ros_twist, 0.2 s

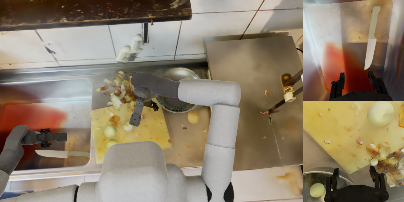R 399 -36 385, 1 -5 -100, 39 92 -4, 70. L 299 478 283, 20 0 -98, -98 0 -20, 55. Camera 12 -29 1476, 36 -2 -93, -6 -100 0

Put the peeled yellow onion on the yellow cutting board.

right_twist: {linear: {x: 0.092, y: -0.107, z: -0.004}, angular: {x: -0.14, y: 0.04, z: 0.14}}
right_gripper: {position: 0.072}
left_twist: {linear: {x: 0.000, y: 0.000, z: 0.000}, angular: {x: 0.00, y: 0.00, z: 0.00}}
left_gripper: {position: 0.055}
